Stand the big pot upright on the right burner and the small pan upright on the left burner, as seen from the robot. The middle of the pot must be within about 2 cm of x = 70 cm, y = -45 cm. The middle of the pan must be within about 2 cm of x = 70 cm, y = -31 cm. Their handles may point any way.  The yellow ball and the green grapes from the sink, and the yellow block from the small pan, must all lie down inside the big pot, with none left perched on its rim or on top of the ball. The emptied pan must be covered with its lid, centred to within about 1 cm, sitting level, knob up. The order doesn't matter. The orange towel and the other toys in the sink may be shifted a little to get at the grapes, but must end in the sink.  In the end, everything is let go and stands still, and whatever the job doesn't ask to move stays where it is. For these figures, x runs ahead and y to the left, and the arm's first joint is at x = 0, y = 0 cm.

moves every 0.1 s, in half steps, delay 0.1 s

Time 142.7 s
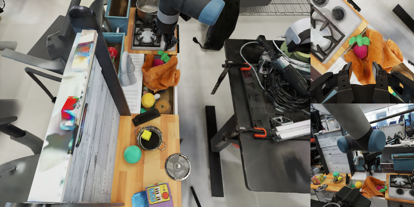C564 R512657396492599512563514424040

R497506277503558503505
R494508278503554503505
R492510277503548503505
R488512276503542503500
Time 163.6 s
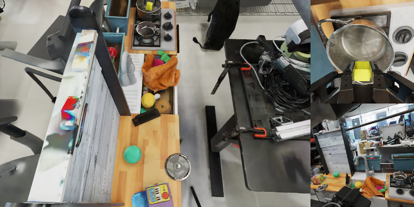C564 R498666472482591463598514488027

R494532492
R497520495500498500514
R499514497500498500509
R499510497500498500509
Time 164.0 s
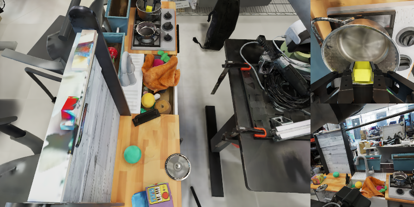C564 R497670471483591463598514489027

R500508500500500500509
R500504500500500500507
hold
hold
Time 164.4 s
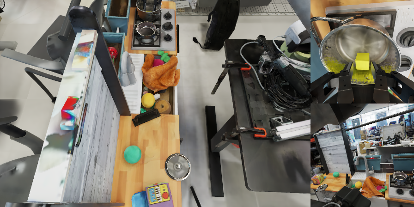C564 R497671471483591463598514489036

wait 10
R503476509
R509454519
R516416528500502500500
R523386534503504499500
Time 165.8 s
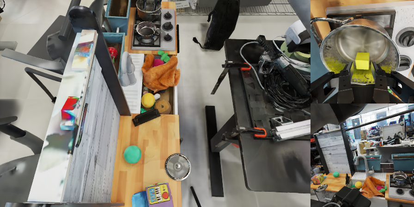C564 R497669471483591463598514489036

R529396480504526493500
R535416423506548487500
R539450363508566482500
R539478322509580478500
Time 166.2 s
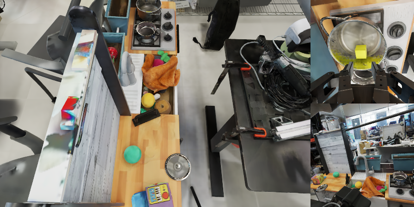C564 R500658470482592465597511481036

R541496297510586476500
R540506284510588476500
R542510278510590476500
R543512277510590476500
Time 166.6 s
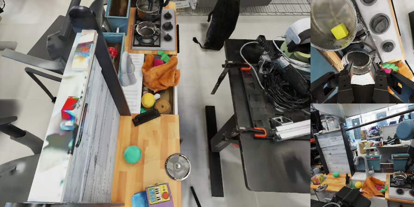C564 R505657448482595475586503449036

R543512277510592476500
R541512276510592476500
R541514276510592476500
R541514276510592476500
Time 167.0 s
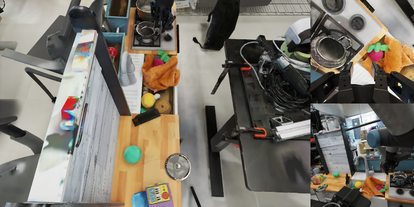C564 R509659421485598486561498420036

R541514276510588476500
R543514277510586476500
R541516276509578478500
R538518277508570480500
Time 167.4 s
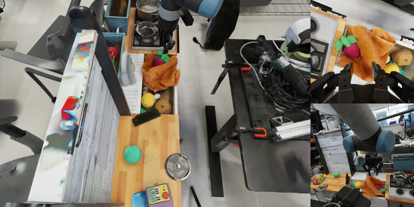C564 R514661394492599494527496404036

R535520276507558483500
R533522275506548487500
R531524275505534491500
R528526276504524495500
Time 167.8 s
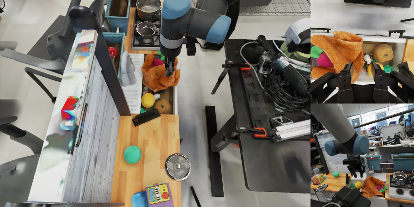C564 R518664368498600498501498400036

R526528276503514497500
R524532275503508499500
R524534275
R524536275
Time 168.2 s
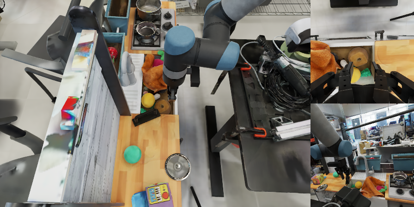C564 R520666341500600500493500400036

R524536275
R524536275
R522534283
R522534291
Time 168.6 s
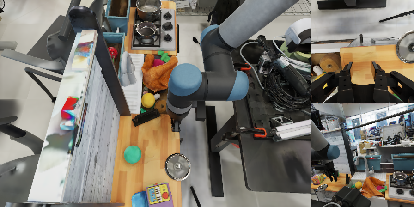C564 R522670314500600500492500400036

R518530315
R518528336
R515522371
R513518399
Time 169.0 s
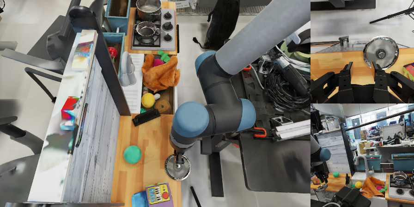C564 R524674291500600500492500400036

R510514434
R508510461
R507508479
R505506491
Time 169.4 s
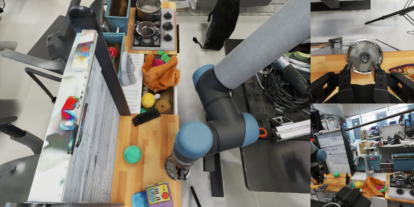C564 R525675282500600500492500400036

R504504495
R503504499
hold
hold
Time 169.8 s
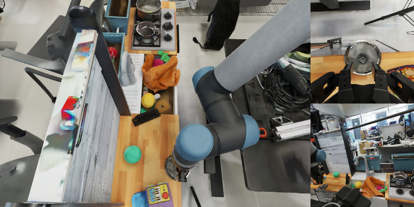C564 R526676281500600500492500400036

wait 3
R500520500
R500542500
R500554500
R498560499
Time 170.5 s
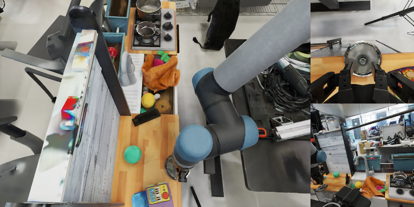C564 R526678281500600500492500400036

R498556499
R498550499
R498536499
R498522499
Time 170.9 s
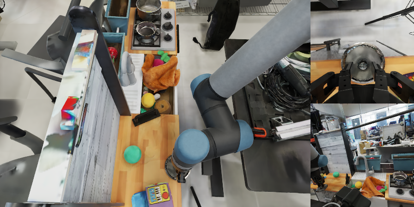C564 R526685281500600500492500400036

R498512499500500500464
R498504499500500500464
R498502499500500500464
hold
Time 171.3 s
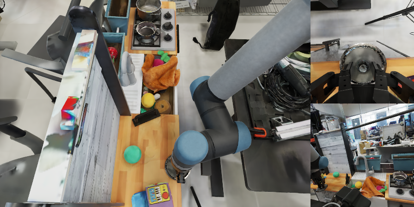C564 R526687281500600500492500400030

R501496498500500500475
R503494499500500500485
R501494498500500500485
R501494498500500500485
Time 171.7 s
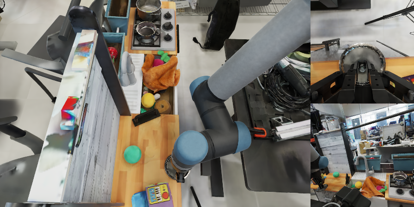C564 R526686280500600500493500400015

R501494498
R501494498
R501494498
R500494500
R500482500
R500470500
R500458500
R500450500
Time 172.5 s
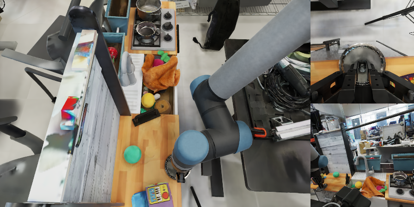C564 R526685280500600500493500400015

R500452500
R500458500
R500470500
R500482500
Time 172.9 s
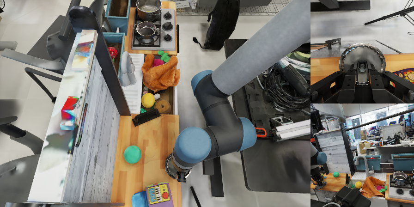C564 R526679280500600500493500400015

R500490500
R500496500
hold
hold
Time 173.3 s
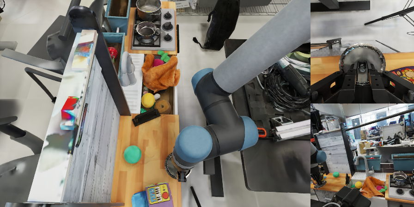C564 R526677280500600500493500400015

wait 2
R495488522
R491474541
R482450584
R473432619
R471434661
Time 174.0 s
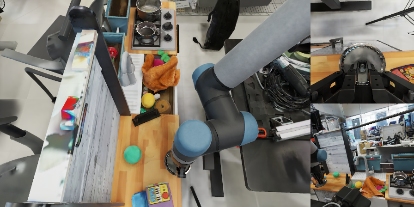C564 R525674285500600500493500400015

R470442688
R475460708
R477474719
R479484726
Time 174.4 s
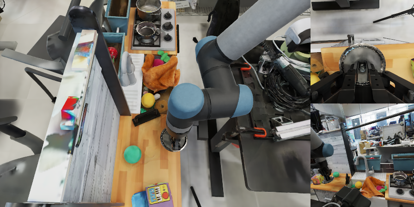C564 R521667305500600500493500400015

R481488729
R482492731
R482492731
R484494732
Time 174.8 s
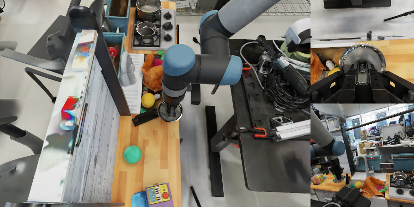C564 R519666332501600500493500400015

R484494732
R484494732
R481492733
R479494733
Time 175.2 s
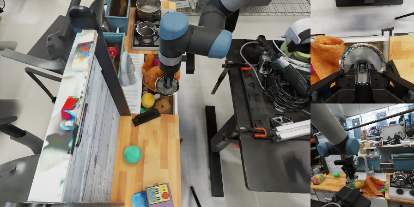C564 R517665359500600500493500400015

R478496732
R469498731
R464498730
R450498727
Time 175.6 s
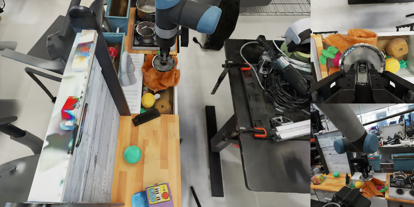C564 R513663387500600500493500400015

R440496724
R429496719
R421496712
R422498694
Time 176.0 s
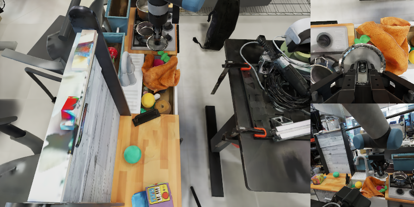C564 R506662413500600500493500400015

R427500678
R443516641
R458532608
R473546571
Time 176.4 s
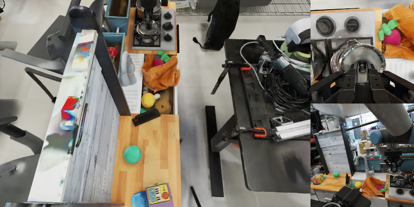C564 R497662434500600500493500400015

R484556543
R492552525
R498546514
R500534508
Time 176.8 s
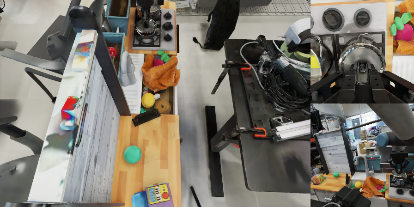C564 R495667440500600500493500400015

R502524507
R503516505498500499521
R503512505498500499521
R501510504498500499521
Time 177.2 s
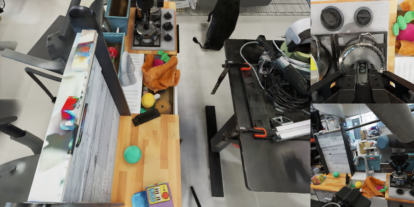C564 R494670441500600500493500400015

R501508504500500500521
R501508504500500500517
R501506503
hold
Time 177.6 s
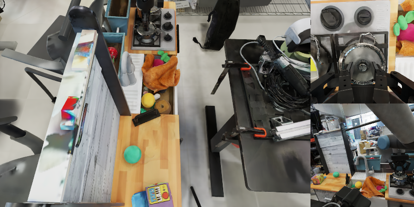C564 R495670441500600500493500400036

hold
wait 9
R500474500
R500448500
R505436458500500500507
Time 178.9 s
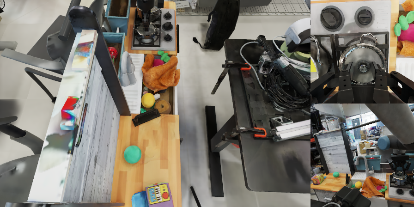C564 R495670441500600500493500400036

R509430417497500501507
R517448365497498501516
R521468326495498503516
R524486302495496503521
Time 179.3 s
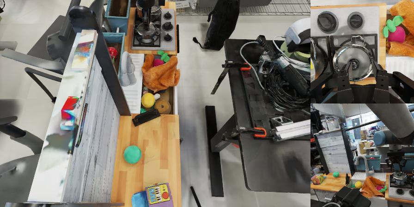C564 R496664433500600499493499400042

R527496288495496503519
R527502282495496503521
R525506279495496503519
R521514278495496503518
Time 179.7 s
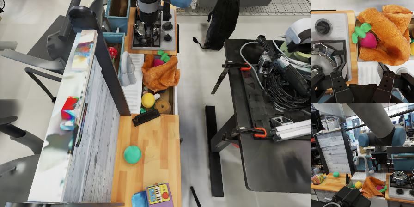C564 R499663409500600497494497400061

R515520278495498503515
R501532289497498503511
R491542300497498503509
R481546328
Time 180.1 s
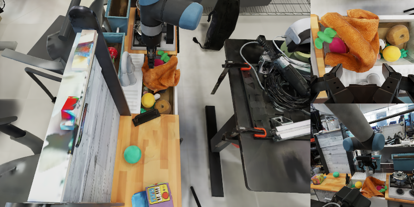C564 R501666382499600495495495400077

R475550352
R478546384
R480540410
R485528441
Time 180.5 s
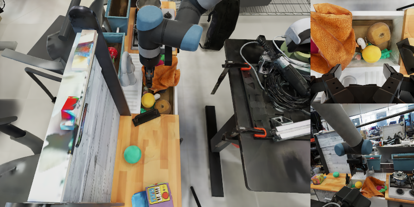C564 R499671364498600495496495400080

R490518463
R493510481
R495506490
R495504494
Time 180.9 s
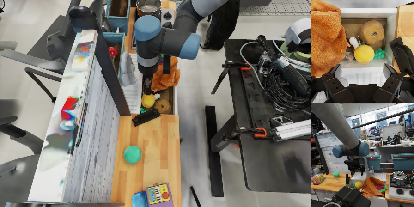C564 R498673359498600495496495400080

R497502497
R497502497
hold
hold
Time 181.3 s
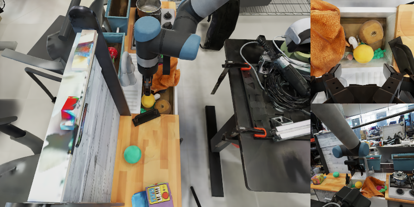C564 R497674358498600494496494400080

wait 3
R501526498
R499552496499502497500
R499586491
R497612489497504497500
R497616489
R497614489
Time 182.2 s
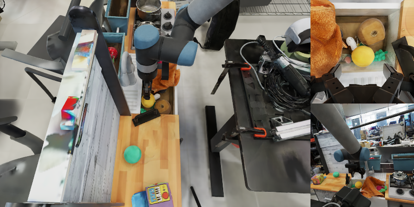C564 R497683357499600494495494400080

R499602491
R500590494
R500578494
R501568496
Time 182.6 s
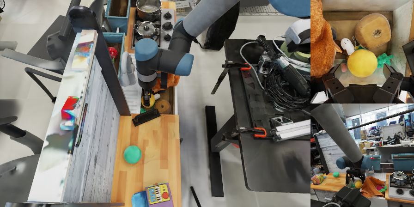C564 R496695356499600493494493400080

R501548496
R501532498
R501518498501500498460
R501508498501500498460
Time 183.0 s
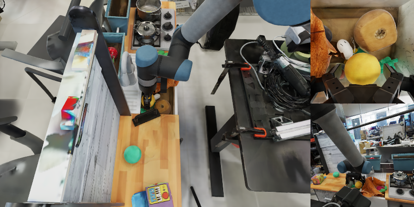C564 R496702356499600493494493400080

R500504500501500498460
hold
R502502501500500500460
R502502501500500500460
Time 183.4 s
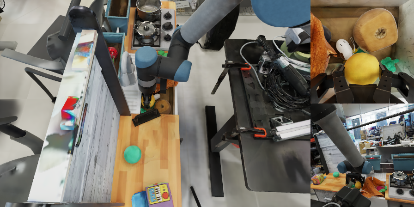C564 R496702356500600493494493400055

R502500501500500500460
R502500501500500500460
hold
hold
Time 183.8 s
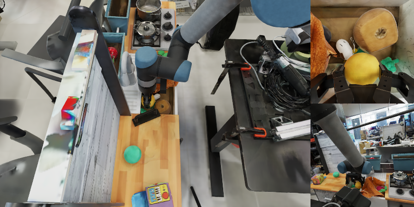C564 R496702356500600493494493400054

hold
hold
R499480502
R499462504
R501436504
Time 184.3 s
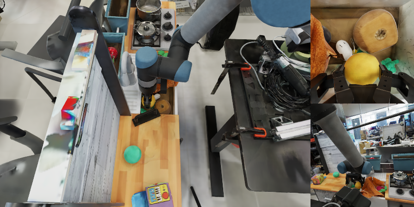C564 R497702355500600493494493400054

R498414506
R501396509
R504384508
R506384508
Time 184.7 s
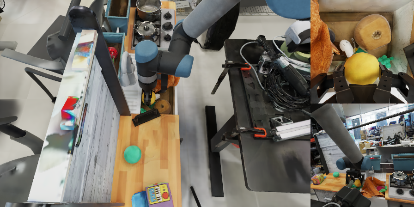C564 R497694356500600493494493400054

R508388507
R506406506
R506424506
R503446505
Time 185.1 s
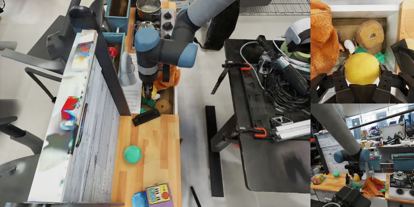C564 R498682356500600493494493400054

R501464504
R499478504
R497486503
R497488503
